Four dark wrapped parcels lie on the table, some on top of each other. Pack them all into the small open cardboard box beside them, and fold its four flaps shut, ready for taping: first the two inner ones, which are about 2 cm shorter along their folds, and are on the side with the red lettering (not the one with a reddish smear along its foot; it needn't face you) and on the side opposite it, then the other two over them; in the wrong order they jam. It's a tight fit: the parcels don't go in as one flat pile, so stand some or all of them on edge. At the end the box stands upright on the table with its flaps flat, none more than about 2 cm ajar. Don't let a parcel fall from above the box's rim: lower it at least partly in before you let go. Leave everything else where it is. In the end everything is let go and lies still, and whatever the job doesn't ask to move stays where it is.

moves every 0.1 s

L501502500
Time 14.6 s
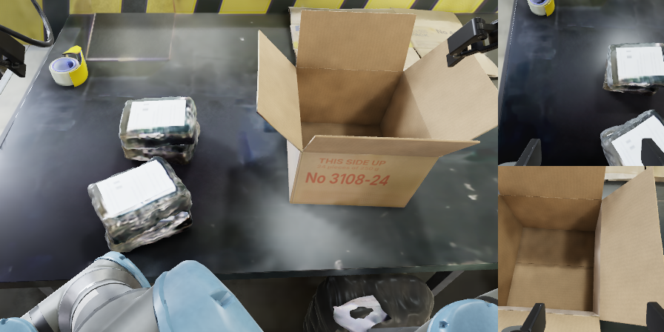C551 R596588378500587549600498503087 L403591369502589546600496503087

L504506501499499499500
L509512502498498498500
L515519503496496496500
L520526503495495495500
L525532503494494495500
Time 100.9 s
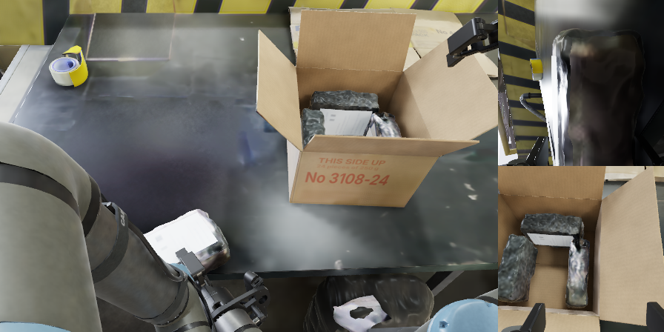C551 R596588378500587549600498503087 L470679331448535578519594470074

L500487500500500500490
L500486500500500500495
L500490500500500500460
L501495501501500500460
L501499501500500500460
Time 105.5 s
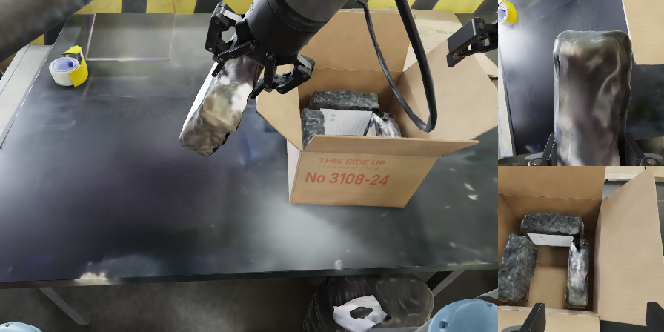C551 R596588378500587549600498503087 L501581358466589530590540483058

L592470542497491465490
L589466542497493466490
L584464541498495468490
L574464537498496472490
L560467531499497477490
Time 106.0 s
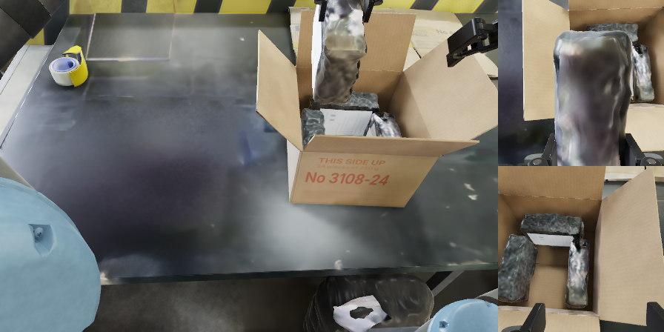C551 R596588378500587549600498503087 L539566376511596525599491491058

L545473524499499482490
L528483515500500489490
L512493507500500495490
L503498502
hold
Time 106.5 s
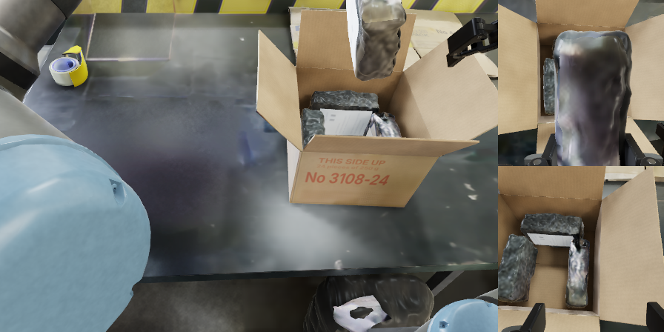C551 R596588378500587549600498503087 L548560381523594525597478492058

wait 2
L508519508498500501490
L526570528494500505490
L545639548488500510490
L534612536491500508490
L532637531489499510490
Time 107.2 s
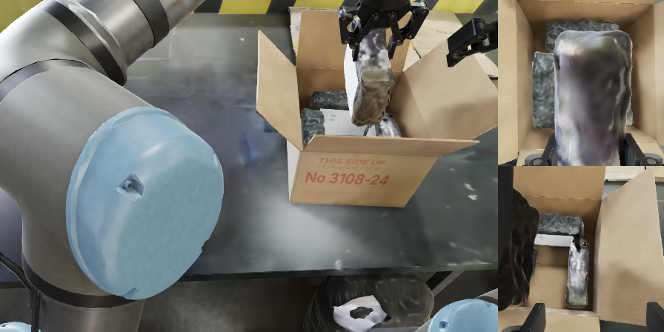C551 R596588378500587549600498503087 L560598394514598514599486494058

L527661523488499511490
L522641518489500510490
L510614505492500508490
L505579501495500505490
L504566499495500504490
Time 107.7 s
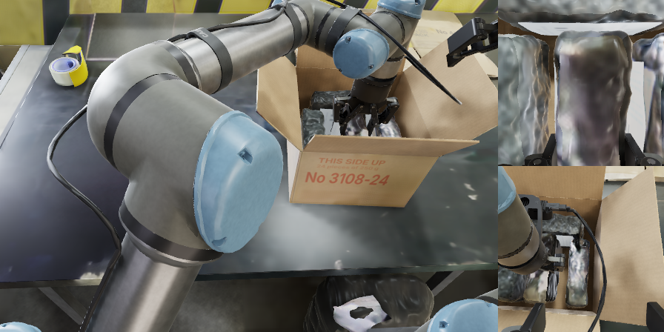C551 R596588378500587549600498503087 L567654400501600500600499496058

L501517499
L500502499
hold
hold
L500507500
L500512500
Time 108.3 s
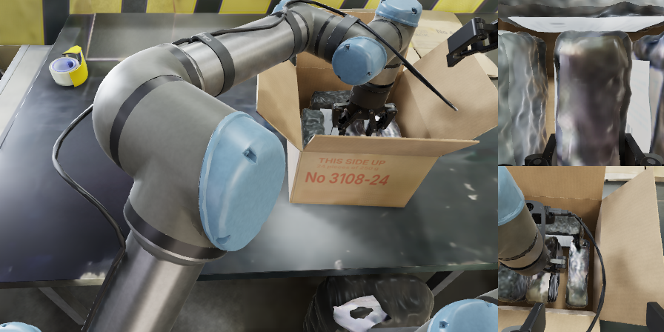C551 R596588378500587549600498503087 L567657400501600499600499496058

L500511500
L500506500
L500503500500500501514
L500503500500500500511
L500501500500500500511
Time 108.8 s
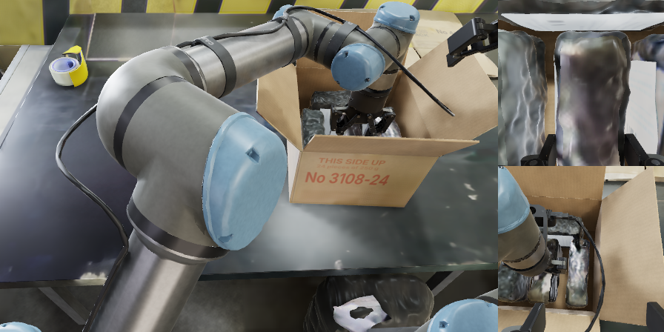C551 R596588378500587549600498503087 L567660400500600499600500496066

L500499499500500500506
L500494500
L500490500
L501486500
L500484499
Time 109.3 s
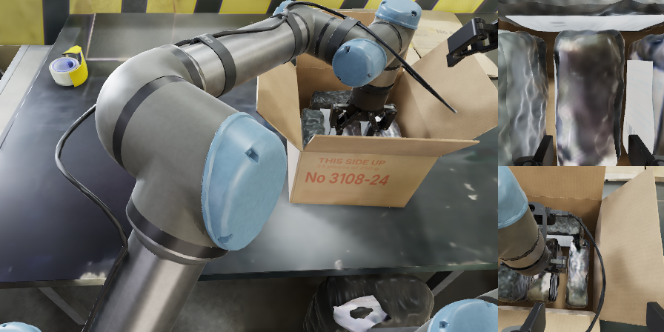C551 R596588378500587549600498503087 L567657400500600499600500496069

L501482500
L500482500
L501482500500500500460
L500481499500500500460
L500481500501500500460
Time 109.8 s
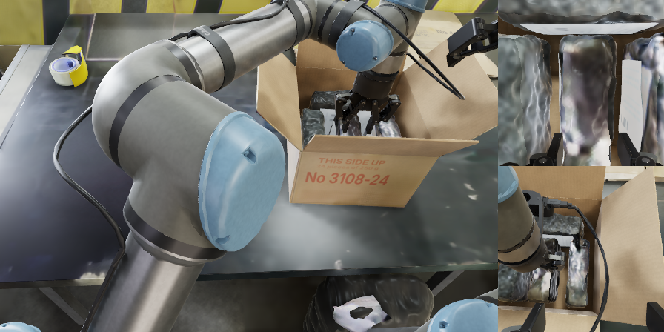C551 R596588378500587549600498503087 L567649400500600499600500496044

L500482499501500500460
L501488500500500499463
L501494499500500499473
L500498500500500500488
hold
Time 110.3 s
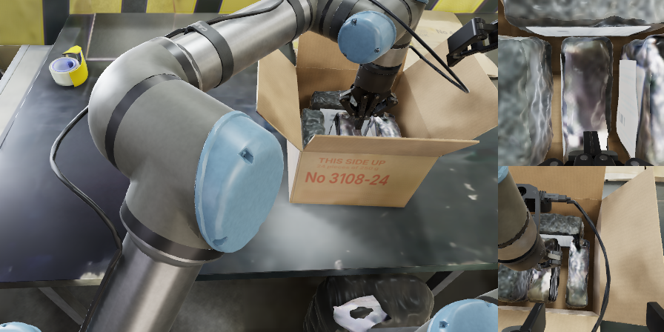C551 R596588378500587549600498503087 L567646400500600500600500496000

hold
hold
hold
L492493506500498498500
L467473523500495494500
L431444544502490488500
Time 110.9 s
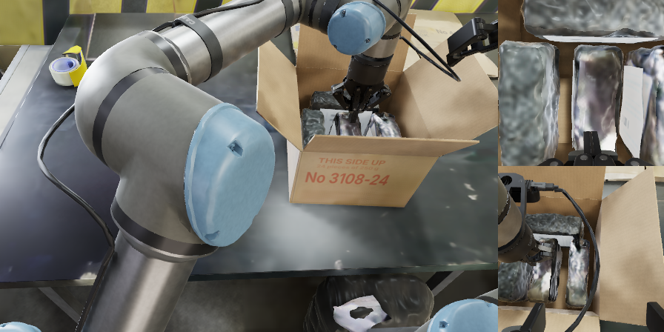C551 R596588378500587549600498503087 L560640405505600500600495500000

L397418557504487483500
L426441538504490488500
L415437533506489487500
L399430527508488486500
L409438523507490488500
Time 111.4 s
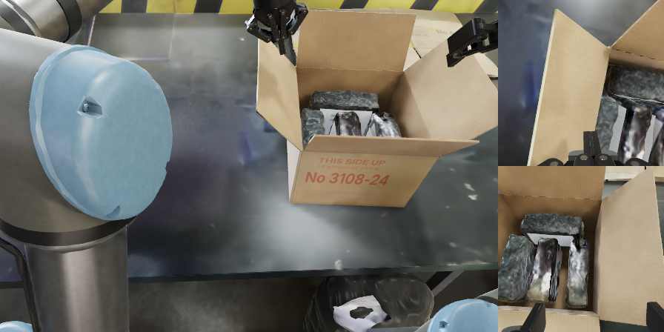C551 R596588378500587549600498503087 L517608423527596512594472517000

L418444511508491489500
L419448503510490490500
L404439500512488489500
L442462496508493493500
L475484498504497497500
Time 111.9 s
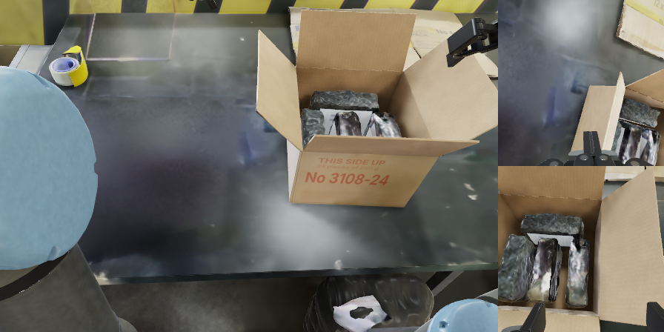C551 R596588378500587549600498503087 L485587424537589528586456525000

L494496499
hold
hold
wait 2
L513526497494502496500
L541581486481506487500
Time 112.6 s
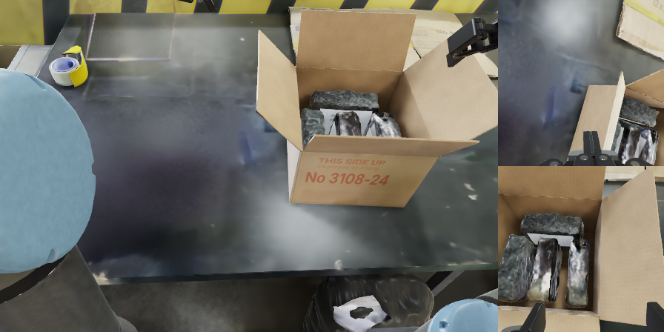C551 R596588378500587549600498503087 L487593423540588524585454526000

L565626471470508479500
L548590476478505485500
L531557480486502490500
L512521492495501496500
L509516494496501497500
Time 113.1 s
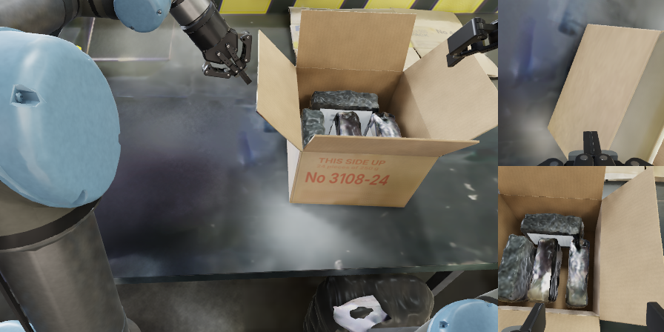C551 R596588378500587549600498503087 L504625414558582498577446534000

hold
hold
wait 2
R491503493500499501500
R470512474498495505500
R447526449496490510500
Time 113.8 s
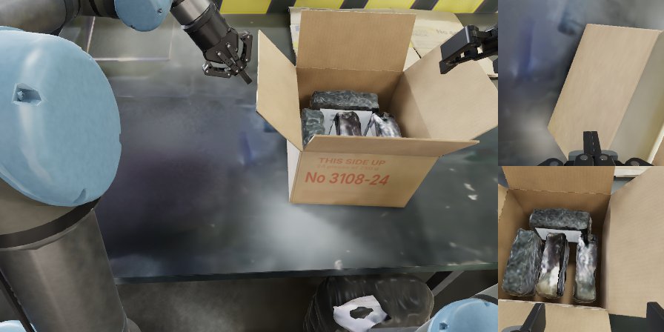C551 R592589375497588548600500505087 L504625414558582497577446534000

R437538431494486513500
R443545426492485513500
R458543436492487510500
R475532457493492507500
R489515480497496503500
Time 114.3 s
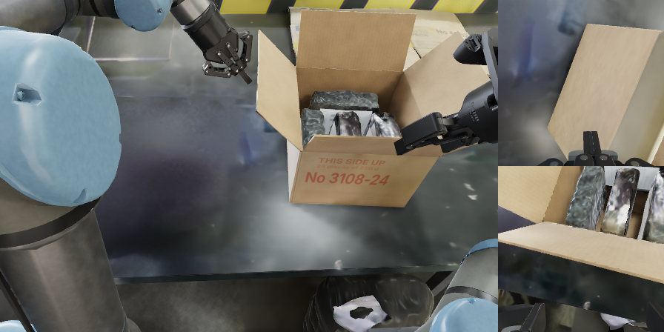C551 R569607346473590535595519524087 L504625414558582497577446534000

R498504495
hold
hold
hold
hold
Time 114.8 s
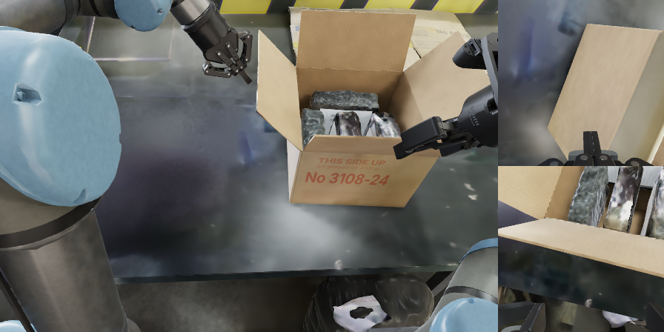C551 R569608345472590534595520524087 L504625414558582497577446534000

R500505502500500500460
R500511504500500500460
R500514505500500500460
R500514505500500500460
R500514505500500500460
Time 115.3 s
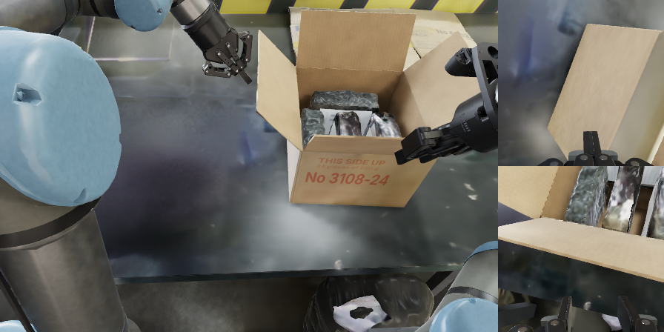C551 R569613346472590534595520524037 L504625414558582497577446534000

R500514505500500500460
R500514505500500500470
R500514505500500500485
R501514506500500500495
R501513507
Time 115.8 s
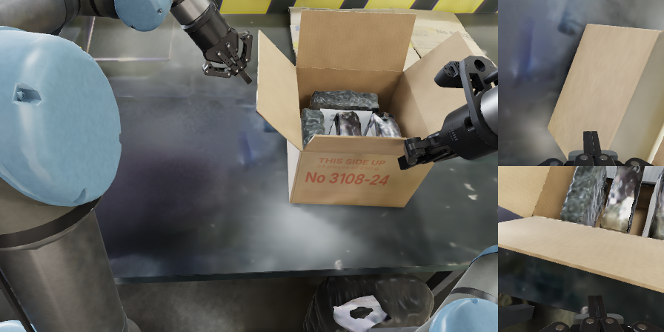C551 R569619349472590534595520525000 L504625414558582497577446534000

R501508510
R500504513
R500499514
R500496514
R501494514
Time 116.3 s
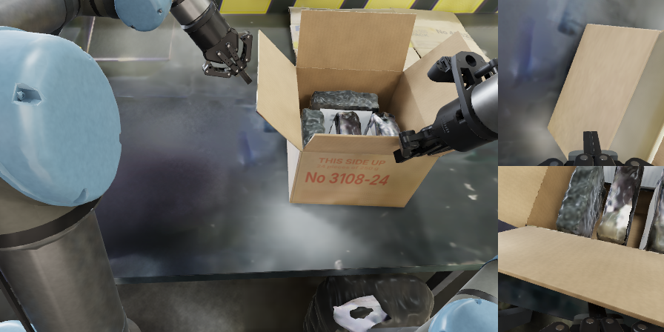C551 R569620355472590534595520525000 L504625414558582497577446534000

R501494515
R501493515
R501492514
R501491514
R500491514
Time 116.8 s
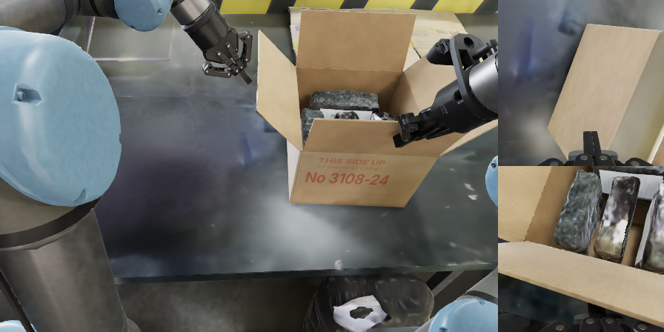C551 R569617361472590534595520525000 L504625414558582497577446534000

R500492514
R500493514
R501494515
R501494516
R501495516
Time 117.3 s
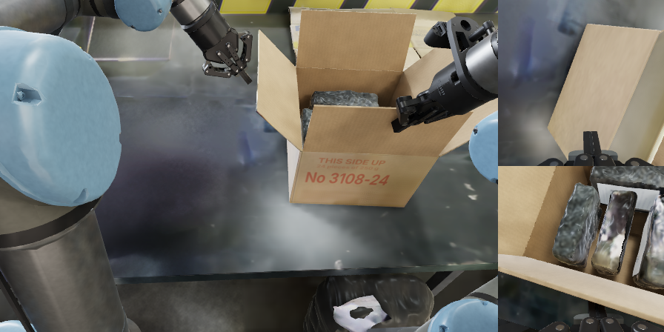C551 R569614368472590534595520525000 L504625414558582497577446534000

R501496515
R501497515
R501498516
R500499516
R500500516
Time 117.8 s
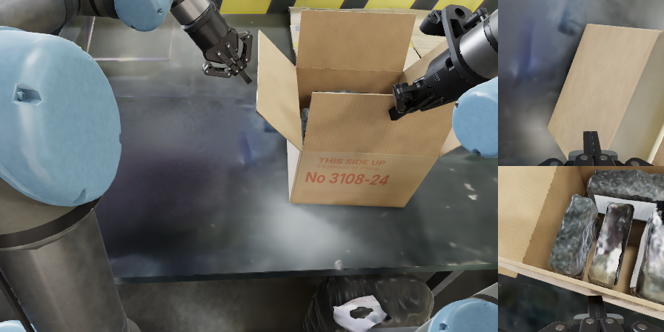C551 R570614375472590534595520525000 L504625414558582497577446534000

R501500516
R501501516
R501502516
R501502515
R501503515
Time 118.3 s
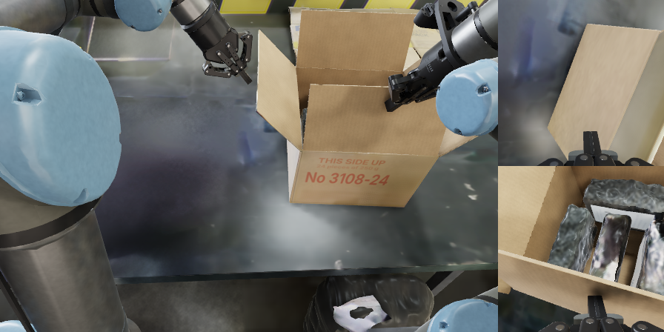C551 R570615382472590534595520525000 L504625414558582497577446534000

R501504515
R500505515
R501506515
R501506514
R501507514
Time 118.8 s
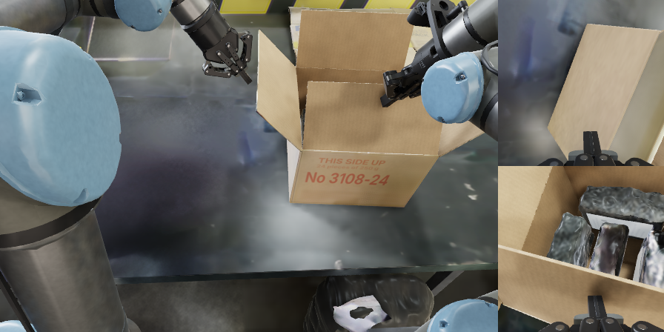C551 R570618389472590534595520524000 L504625414558582497577446534000

R500508513
R500509513
R501510512
R501511511
R501511511
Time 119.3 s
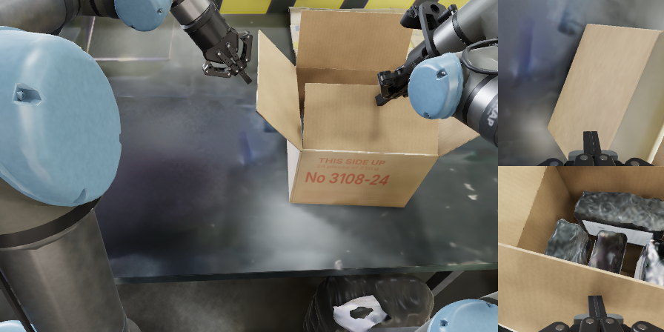C551 R570622394472590534595520525000 L504625414558582497577446534000

R501512510
R501513509
R501513508
R501513508
R501514508
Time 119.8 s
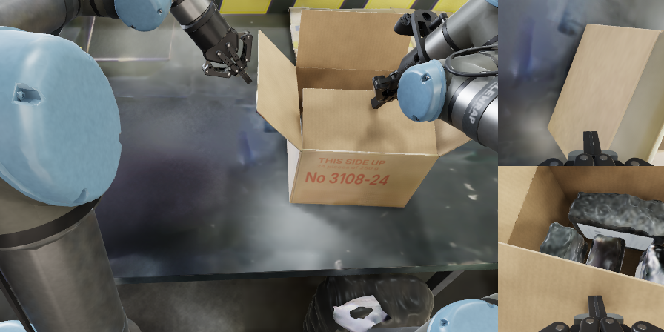C551 R570628398472590534595520525000 L504625414558582497577446534000

R500515507
R500515506
R500514504
R501513503
R501510502
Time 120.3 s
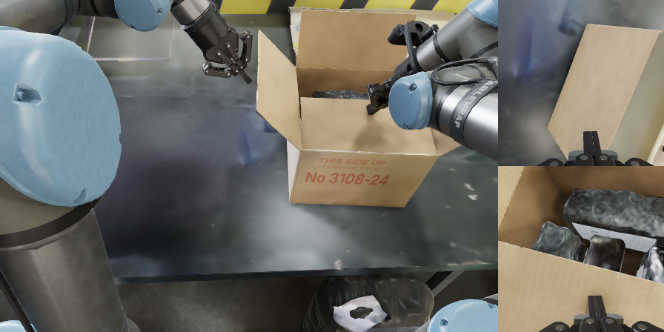C551 R570634401472590534595520525000 L504625414558582497577446534000

R501509502
R500509502
R500510502
R500507501
R501505500
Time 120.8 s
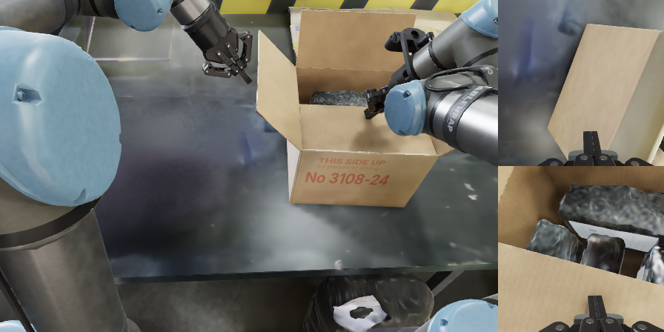C551 R570638401472590534595520525000 L504625414558582497577446534000

R501505500
R501505500
R500503500
hold
R500494500
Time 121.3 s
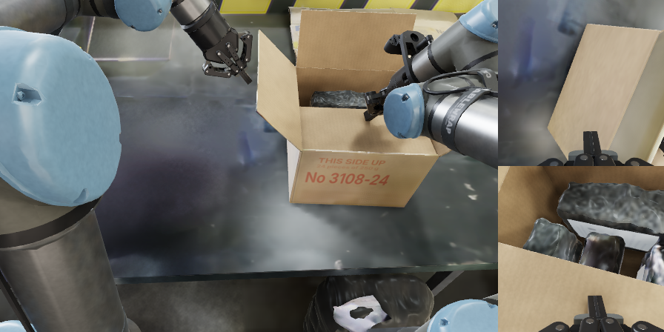C551 R571639401472590534595520525000 L504625414558582497577446534000

R500488500
R500483500
R500482500
R500488500
R500494501
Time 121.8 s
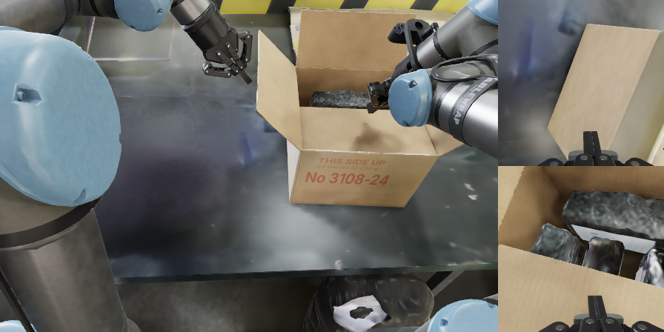C551 R571634401472590534595520525000 L504625414558582497577446534000

hold
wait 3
R500498502
R499493509499501500500
R498487518
R496480528498501500500
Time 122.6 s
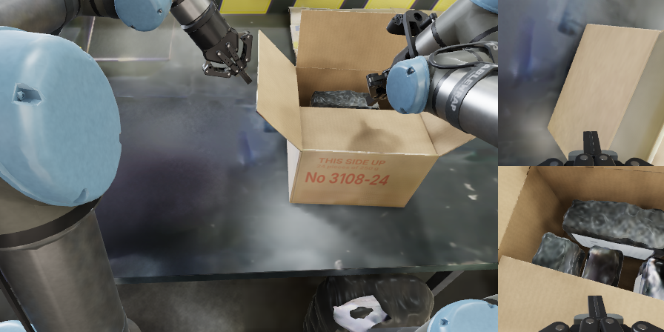C551 R570631405472590534595520524000 L504625414558582497577446534000

R496475536497501501500
R495470543496502501500
R496467549496502501500
R497466552496502501500
R499466555495502501500
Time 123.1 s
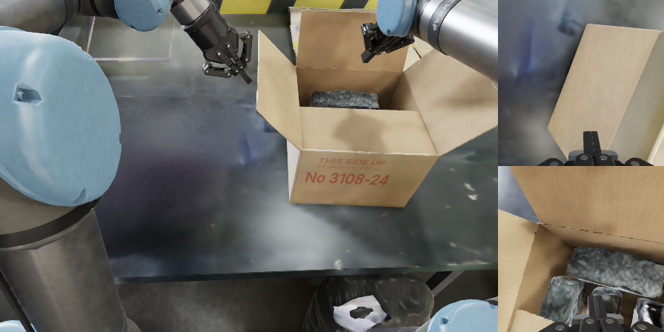C551 R568617425472591530595523520000 L504625414558582497577446534000

R500467556495502502500
R501469556495502502500
R503472553495502502500
R504476550495502501500
R506479546495502501500
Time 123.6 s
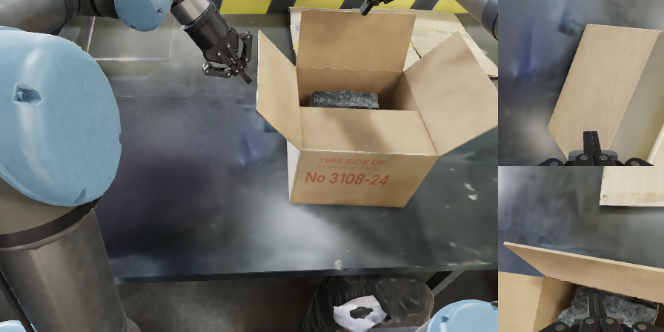C551 R569601452470593523595527515000 L504625414558582497577446534000

R507483542496502502500
R508486537496502502500
R508489531496502502500
R507492525497502501500
R507495519497502501500
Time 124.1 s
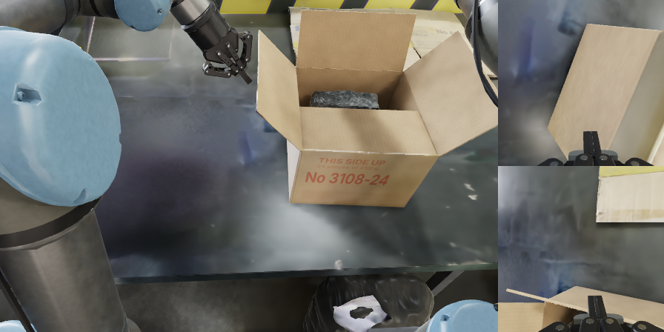C551 R572595466468593519595530511000 L504625414558582497577446534000

R505497514
R504499509
R501501503
R501501500
hold
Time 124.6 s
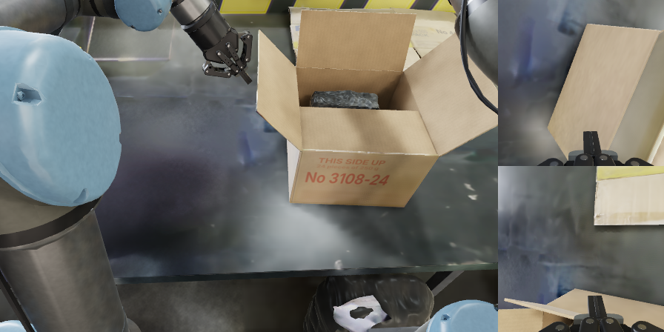C551 R573595470468593518595531509000 L504625414558582497577446534000

hold
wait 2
R500505500498500500500
R500511500496500500500
R500516501494500500500
R500518500494500500500
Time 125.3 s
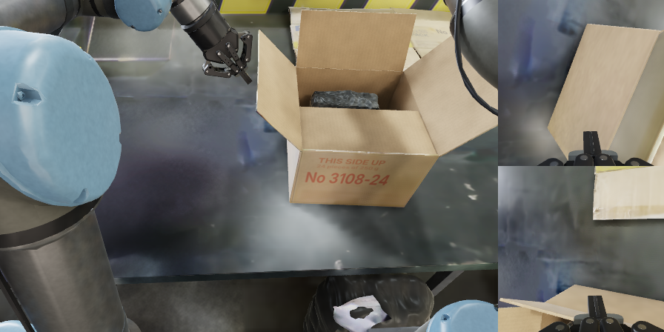C551 R573597470468594514595531508000 L504625414558582497577446534000

R500517500494500500500
R500517500495500500500
R500517501495500499500
R500517500494500499500
R500518500494500499500
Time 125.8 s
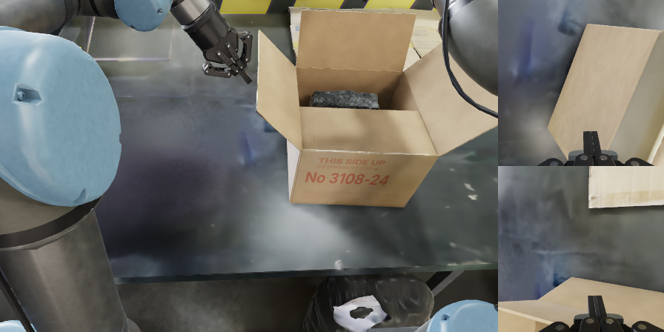C551 R573605470469595505595531505000 L504625414558582497577446534000

R499518500494500500500
R499518501495500500500
R499517501494500500500
R500517500494500500500
R500517499494500500500
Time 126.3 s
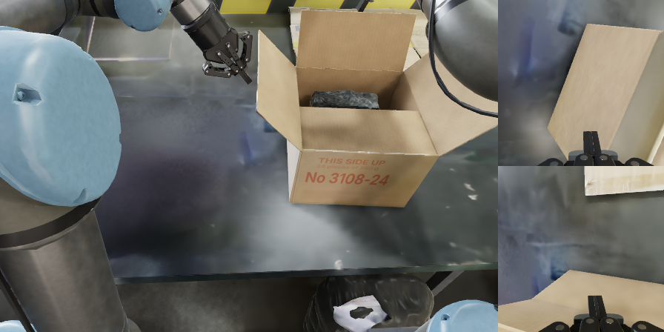C551 R573612470469595497595531502000 L504625414558582497577446534000

R500513494496500500500
R500508489497500500500
R500502485
R499498485
R499496485
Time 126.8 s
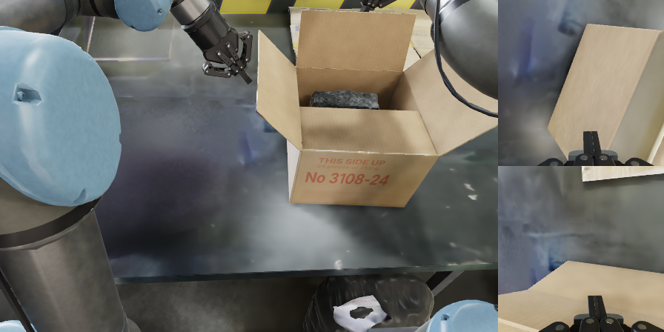C551 R573615465469595493595531501000 L504625414558582497577446534000

R498496485
R498495485
R498495485
R498495485
R498495485
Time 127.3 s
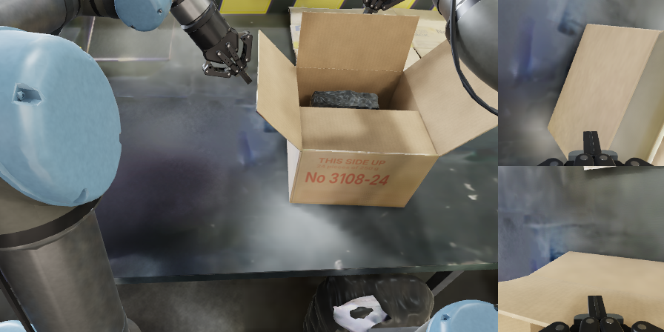C551 R573612458469595493595531501000 L504625414558582497577446534000

R498496485
R499496485
R499497485
R498497484
R498499484
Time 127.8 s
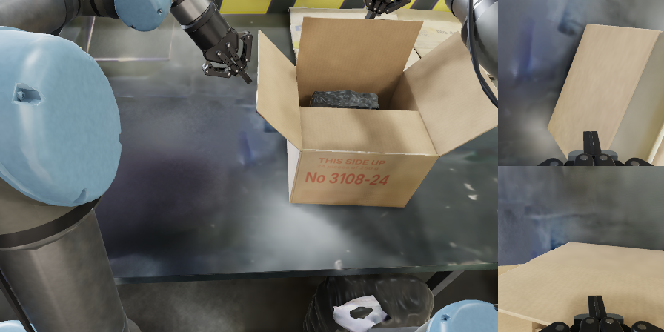C551 R573611451469595493595531501000 L504625414558582497577446534000

R498499484
R499501484
R498501484
R498502484
R498502485
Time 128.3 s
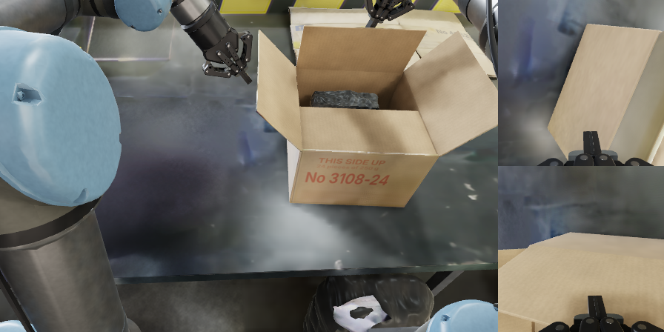C551 R572611443469595493595531501000 L504625414558582497577446534000

R499503485
R499504485
R498505485
R498506485
R498506486
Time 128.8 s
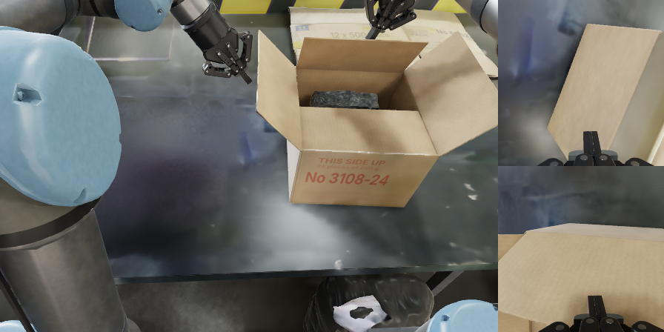C551 R572613436469595493595531501000 L504625414558582497577446534000

R499507486
R498508486
R498509486
R498509487
R499509487
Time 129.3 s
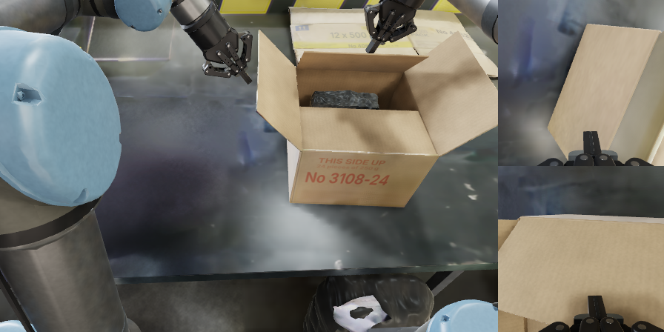C551 R572617430469595493595531501000 L504625414558582497577446534000

R499510488
R499511488
R499512489
R499512489
R498512490
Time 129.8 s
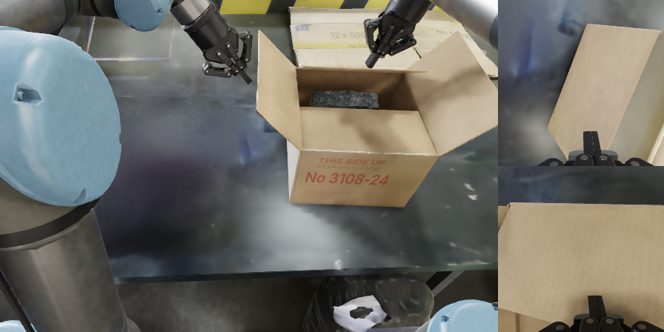C551 R572622425469595493595531501000 L504625414558582497577446534000

R498513491
R499513492
R499514492
R499514492
R499515493
